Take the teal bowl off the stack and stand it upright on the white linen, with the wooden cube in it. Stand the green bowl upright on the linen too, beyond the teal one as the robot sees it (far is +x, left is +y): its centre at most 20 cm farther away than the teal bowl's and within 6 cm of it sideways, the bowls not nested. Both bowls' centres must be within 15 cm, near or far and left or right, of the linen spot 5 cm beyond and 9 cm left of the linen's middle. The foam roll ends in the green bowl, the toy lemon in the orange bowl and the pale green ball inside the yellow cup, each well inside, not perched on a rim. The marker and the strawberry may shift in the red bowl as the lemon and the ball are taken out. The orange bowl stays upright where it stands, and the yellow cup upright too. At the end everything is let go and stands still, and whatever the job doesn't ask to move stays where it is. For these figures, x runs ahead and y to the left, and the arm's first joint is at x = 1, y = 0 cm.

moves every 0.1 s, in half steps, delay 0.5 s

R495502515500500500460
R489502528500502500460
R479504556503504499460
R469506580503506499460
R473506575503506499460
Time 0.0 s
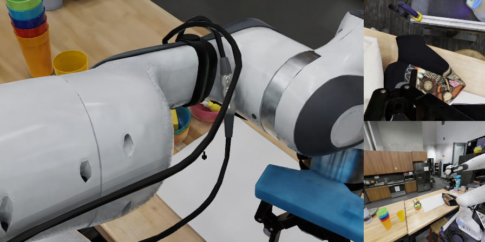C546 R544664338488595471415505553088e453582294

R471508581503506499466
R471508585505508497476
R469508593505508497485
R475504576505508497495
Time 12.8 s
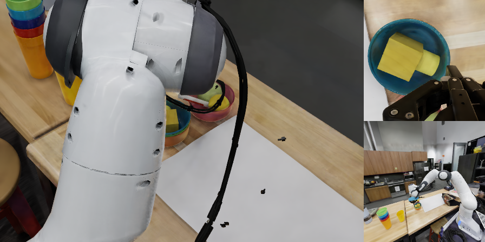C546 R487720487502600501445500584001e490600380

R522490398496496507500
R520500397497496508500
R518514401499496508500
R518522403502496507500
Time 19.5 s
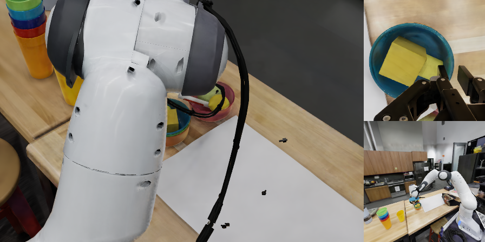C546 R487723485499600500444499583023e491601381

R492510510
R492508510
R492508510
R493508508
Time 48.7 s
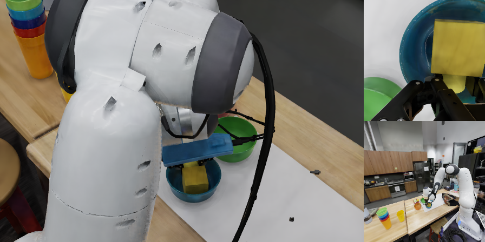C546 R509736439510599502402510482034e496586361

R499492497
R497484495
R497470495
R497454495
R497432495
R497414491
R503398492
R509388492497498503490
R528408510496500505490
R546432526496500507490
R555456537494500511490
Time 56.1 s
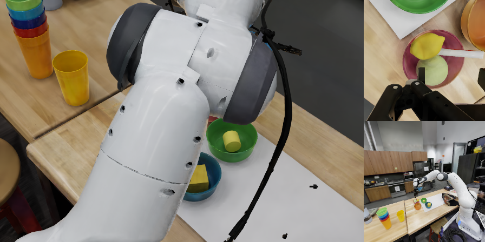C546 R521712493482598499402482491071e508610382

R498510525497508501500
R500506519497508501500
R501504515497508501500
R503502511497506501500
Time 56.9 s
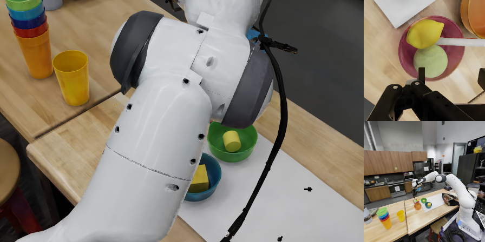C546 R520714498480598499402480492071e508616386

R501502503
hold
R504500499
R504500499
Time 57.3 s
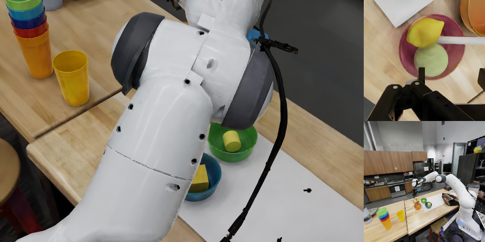C546 R520714499480598499402480494071e508617386

R503500497
hold
hold
hold
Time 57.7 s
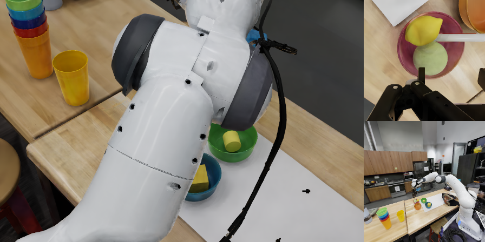C546 R520714499479598499402479495071e508618387

hold
hold
R501524503500508500500
R504548506500518500500
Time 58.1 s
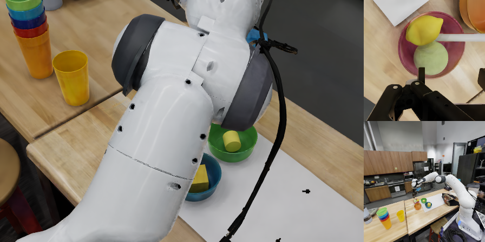C546 R520714499480598499402480495071e508618387

R504570508500518500500
R506578508502512501500
R508564507503508499500
R509552505
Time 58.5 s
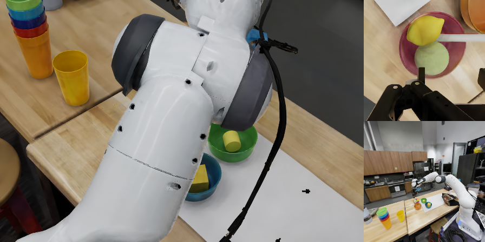C546 R520714499480598499402480495071e508618387

R508540507
R508532507
R509524505
R509522505
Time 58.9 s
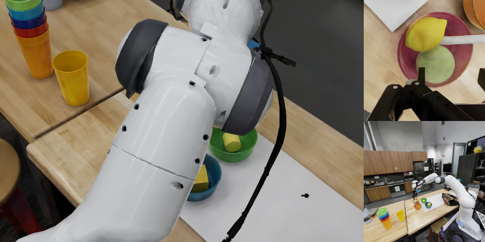C546 R520724500479598499402479502071e509622389

R509522505
R509522505
R509522505
R509522505
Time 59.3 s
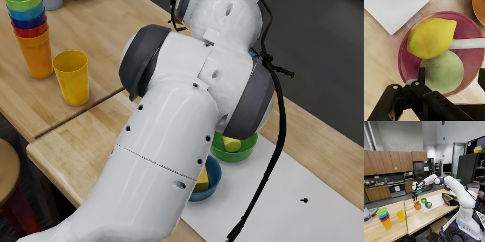C546 R520729500478598499402478503071e509624390

R509522505
R508518507
R508512507
R508508507
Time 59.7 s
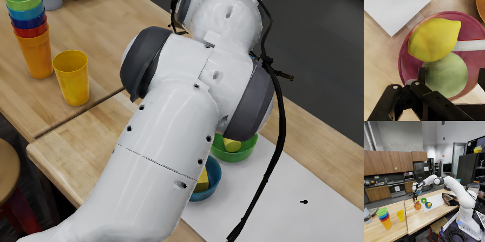C546 R520732500478598499402478504071e510626390

R508504507
R510504508
R510504508
R507504504
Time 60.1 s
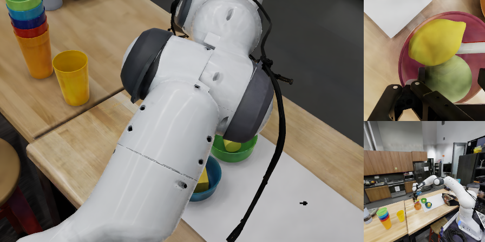C546 R519734499478598499402478504071e510626390

R503502503
hold
hold
hold
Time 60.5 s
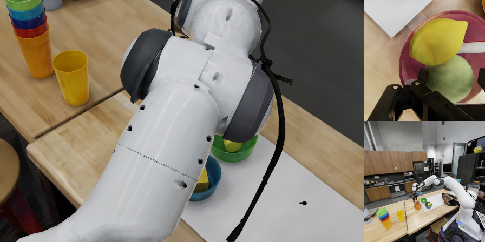C546 R520734500479598500402479504071e509627391

hold
R499500497499500502460
R499500497499500502460
R499500497499500502460
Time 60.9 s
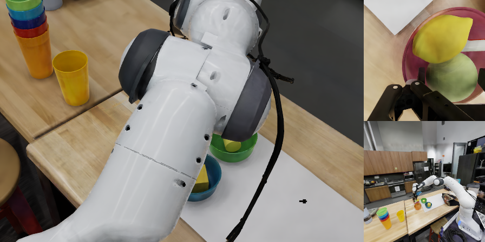C546 R521734500481598500402481504071e509627391

R498500499499500502460
R498500499499500502460
R498500499499500502460
R498500499499500502460
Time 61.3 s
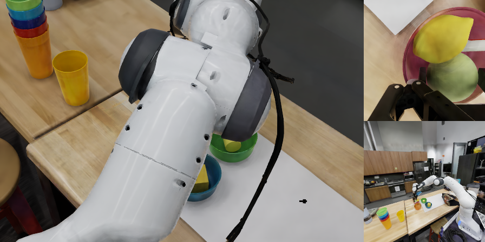C546 R521735500481598500402481504059e509627391

hold
hold
hold
hold
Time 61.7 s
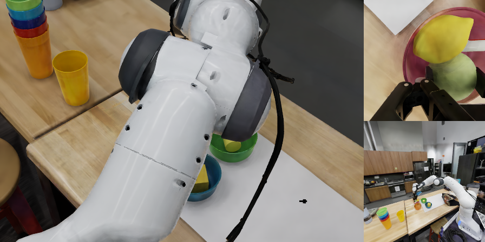C546 R521735500481598500402481504054e509627391

R497492495
R498484493
R498468493
R498452493
R498430493
R500412494
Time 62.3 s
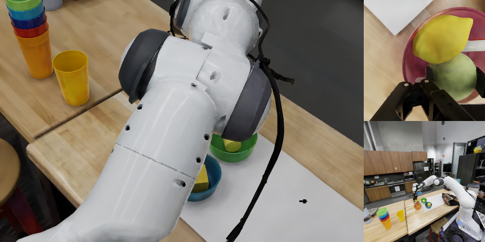C546 R521735500480598501402480504054e509627391

R492394493
R484384492501502498490
R449382494499506496490
R418386494498510493490
R396410489497512491490
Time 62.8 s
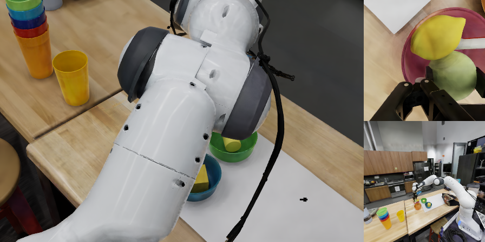C546 R521730501480598500402480504054e509625390

R391430485497512491490
R397448480497514491490
R437468479496510492490
R445474482499512491490
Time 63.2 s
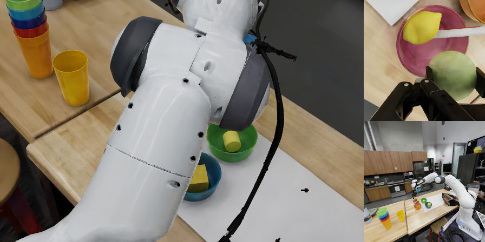C546 R518715502480598502402480505054e506618388

R444476485499512489490
R430474487500514487490
R444476490500510487490
R440476490501510485490
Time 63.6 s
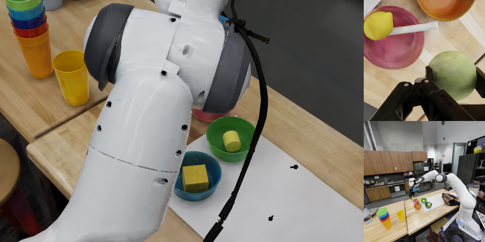C546 R501705503483598501402482510054e499611386

R439478492501512484490
R433480492501514484490
R454484493501510484490
R451484494501510484490
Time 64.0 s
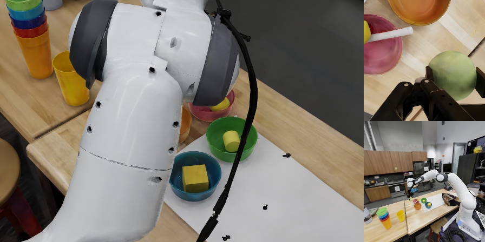C546 R489702503483599500403484515054e494608386

R449484496501512484490
R436484496501514484490
R455486496503510484490
R450486498501510484490
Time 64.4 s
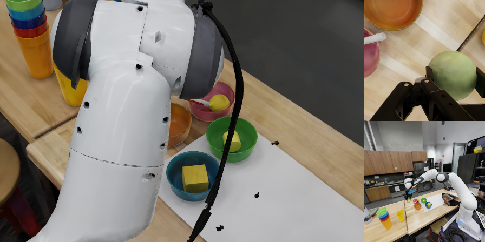C546 R477700503486599500403486520054e489607386

R445486501501510484490
R434486503501512484490
R453486503501510485490
R448490504501510485490
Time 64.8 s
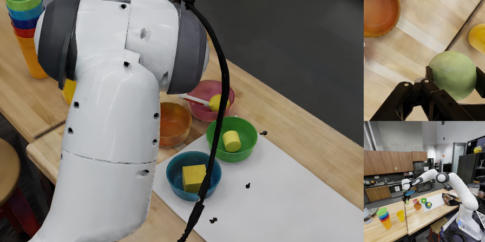C546 R467699503488599500404489525054e485606386

R445494507501510485490
R439498511501510485490
R452500511500508487490
R458506513502508488490
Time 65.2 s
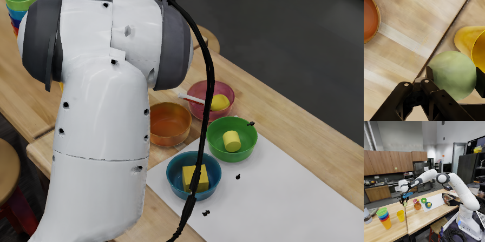C546 R455698503492600500405492529054e479606387

R466506514501508490490
R472506516501506490490
R476506515501506490490
R480504515501504490490
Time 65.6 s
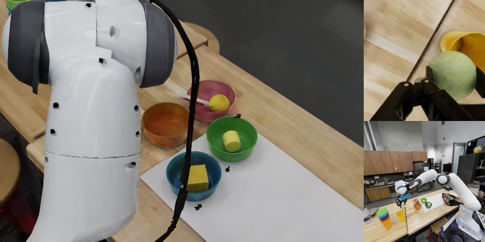C546 R446697502494600499406495533054e475607387

R489502513501504490490
R494504513503504491490
R498508512503504491490
R499510510503504491490
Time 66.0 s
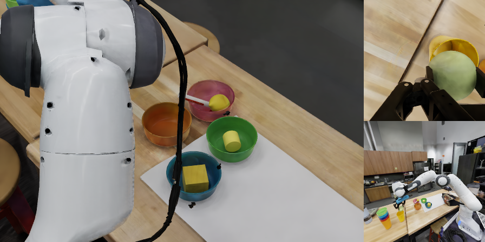C546 R438698502495600499406496535054e472609389

R498512512503504491490
R498512512503504491490
R502508513503502491490
R504504512503502491490
